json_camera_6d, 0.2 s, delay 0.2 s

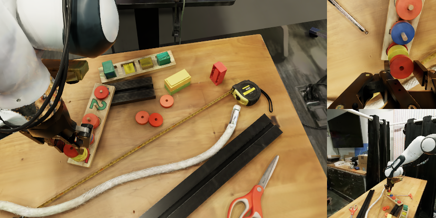R -197 82 548, 4 54 84, 99 7 -9, 36. Camera 601, 0 -46 -89
{"arm": {"position": [-0.197, 0.082, 0.548], "rotation": [0.108, -0.841, 0.530, 0.994, 0.071, -0.089], "gripper": 0.036}}

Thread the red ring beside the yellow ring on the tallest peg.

{"arm": {"position": [-0.198, 0.083, 0.552], "rotation": [0.102, -0.869, 0.484, 0.993, 0.062, -0.098], "gripper": 0.000}}
